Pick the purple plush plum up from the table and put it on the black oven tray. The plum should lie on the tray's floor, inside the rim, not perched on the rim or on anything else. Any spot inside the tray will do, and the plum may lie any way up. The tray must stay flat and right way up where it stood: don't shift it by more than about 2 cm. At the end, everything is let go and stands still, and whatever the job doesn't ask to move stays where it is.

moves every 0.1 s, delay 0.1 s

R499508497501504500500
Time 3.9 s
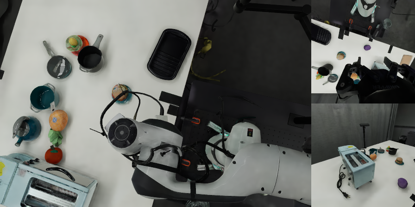C586 R488745229507598483501483401083e600669215

R498515493501508500500
R496527489502515499500
R495536484503520500500
R494540482503524500500
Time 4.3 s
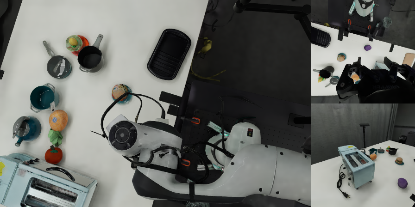C586 R487751227507599484491485402083e600669215

R494541483503526500500
R495539485502527500500
R495537487502527500500
R495536488502527500500
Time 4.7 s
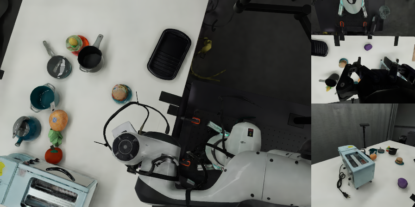C586 R486763222504599486467489406083e599669213

R495535489503527500500
R495535489503528500500
R495535489503528500500
R495536490503528500500
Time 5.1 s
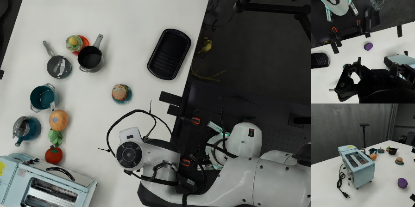C586 R485773218502599489444492417083e597668210

R495536491503527500500
R495536491503527500500
R495536492502527500500
R495537492502527500500
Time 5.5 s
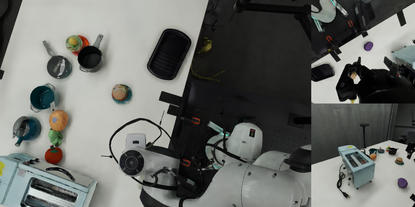C586 R484784215500600493425495434083e592667209

R496537492502527499500
R496538492502527499500
R495539492502527499500
R495541492502527499500
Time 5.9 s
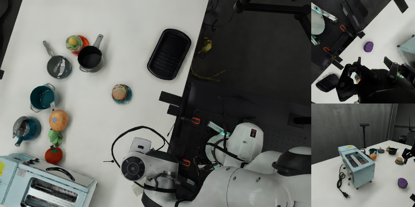C586 R484794212500600496411498455083e585667208

R495542493502527499500
R496532495502520500500
R496529497502517500500
R496526499502515500500
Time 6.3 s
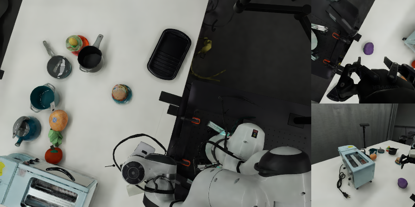C586 R484805210500600498403499476083e576666208

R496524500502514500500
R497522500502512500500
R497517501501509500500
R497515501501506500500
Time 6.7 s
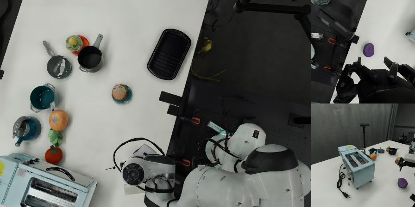C586 R483811209500600499401500487083e570666210

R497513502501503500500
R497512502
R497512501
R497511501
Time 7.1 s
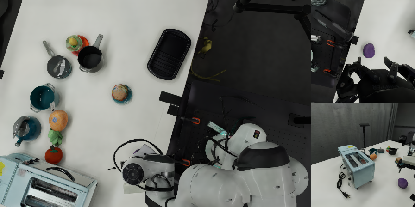C586 R483814209501600499401501489083e566666211

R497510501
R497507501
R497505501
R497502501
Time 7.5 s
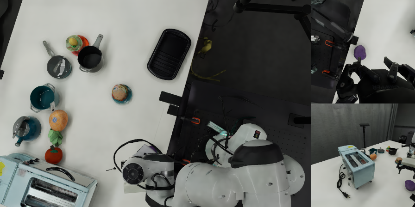C586 R483816209501600499401501489083e563667212

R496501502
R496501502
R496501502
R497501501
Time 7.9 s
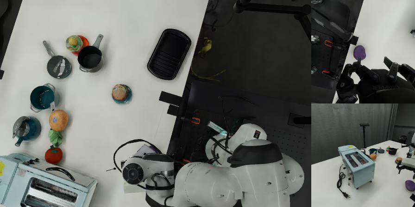C586 R483816209501600500401501490083e563667212

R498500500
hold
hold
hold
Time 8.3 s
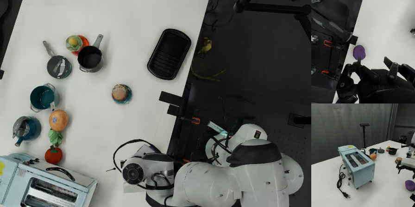C586 R482816209500600500400500490083e563667212

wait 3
R507502502
R513504504
R524508507500497500500
R533512510500496500500
R537519512500494501500
R538523513500493501500
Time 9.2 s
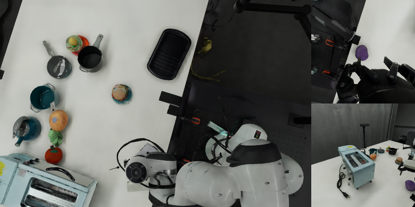C586 R489820210502600500401501488083e562667213

R529528510500494501500
R519531507500496501500
R510531504499497501500
R506530502
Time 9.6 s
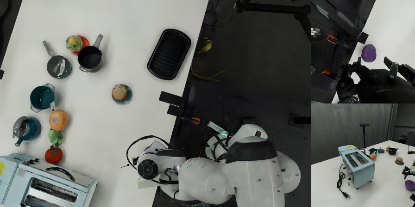C586 R495828213500600502402500482083e558668216

R504527501
R503523501
R500518500
R499515497
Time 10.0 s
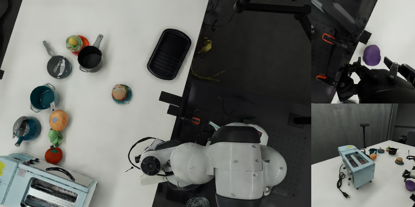C586 R496835214500600500402500482083e548671223

R498509496
R499508497
R499508498
R500508499
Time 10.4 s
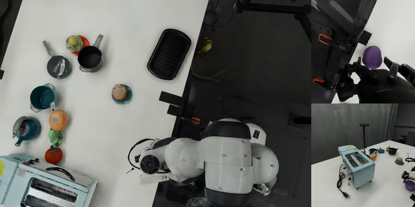C586 R496837213500600499402500482083e544673225

R500507499
R500506499
R499504499501500500460
R499502499501500500460
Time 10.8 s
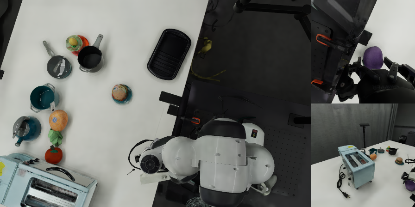C586 R496839213500600499402500483082e541674225

R499501499501500500460
R500500500500500500460
R500500500500500500460
R500500500500499500460
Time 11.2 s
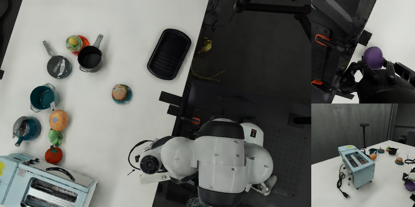C586 R496839213501600500402500483060e541674225

R500500500500500500460
R500500500500500500460
hold
hold
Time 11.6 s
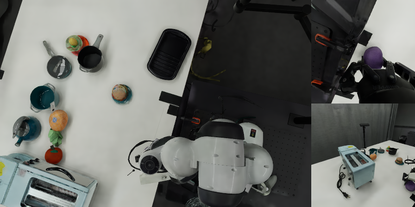C586 R496839213501600500402501482060e541674225

hold
hold
hold
hold
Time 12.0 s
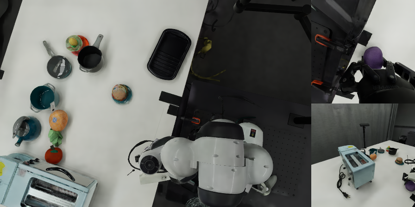C586 R496839213501600500401501483060e541674224

hold
hold
R500491500
R501482500
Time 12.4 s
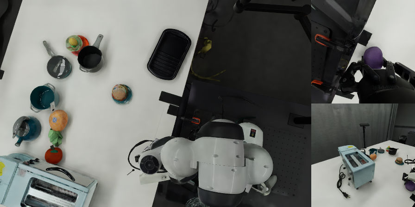C586 R496839213501600500401501483060e541674224

R502465505
R506449514
R512441535504499500490e595473447
R518436553505498500490e604477444
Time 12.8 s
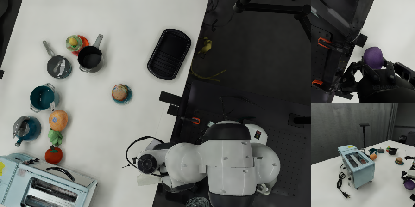C586 R493832212500600496401500484060e550670221

R518447547505498500490e588484453
R518458548504498501490
R519473547504499500490
R520483551503499499490
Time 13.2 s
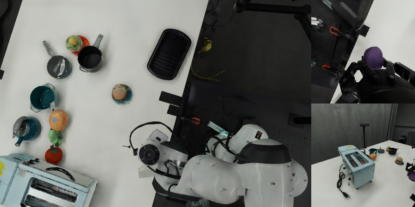C586 R496820225498600498402498482060e567666212

R517490540
R516493541
R515494542501500497490
R516494549501500497490
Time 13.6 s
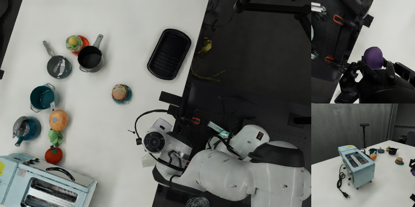C586 R498818236498600499402498483060e571666212

R514495539501500497490
R514495541501499497490
R513495542501499497490
R513496548501499497490
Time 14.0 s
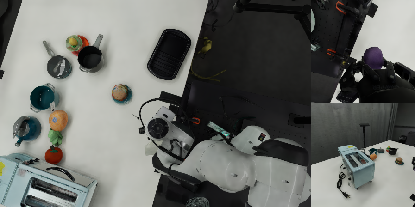C586 R501818246498600499401498483060e571666214

R510497538501499497490
R510498539500499497490
R510500541500499496490
R512500548500499496490
